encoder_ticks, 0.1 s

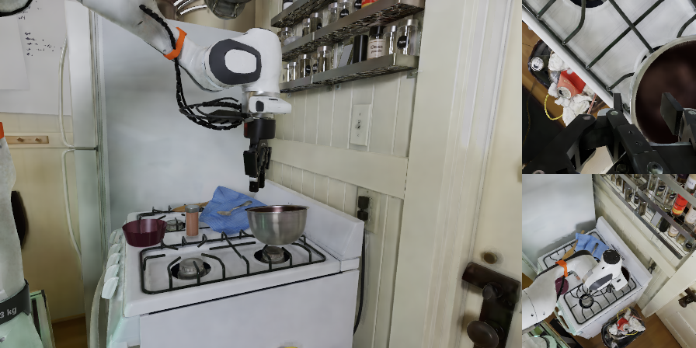R joints -5 -6 -7 -123 0 117 45, 507 -108 196, 1 3 -100, 85 53 2, 40. Camera 62 -640 340, 64 75 -16, 76 -65 4
1992,1978,1963,652,2048,3375,2563,40

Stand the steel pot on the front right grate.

1994,2005,1967,672,2012,3399,2527,40
